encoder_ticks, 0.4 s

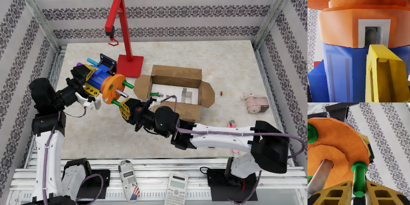R joints 69 85 50 33 9 118, 193 125 289, 50 86 -2, -41 21 -89, 13. L joints 15 48 46 -11 54 99, 283 225 329, 73 -67 -14, -13 7 -99, 86. Camera -169 3 956, 49 2 -87, 0 -100 -2
2828,3010,2616,2427,2148,3392,13,2213,2598,2575,1923,2660,3169,86

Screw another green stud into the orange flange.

2827,3012,2621,2423,2146,3385,28,2211,2593,2573,1927,2647,3167,46
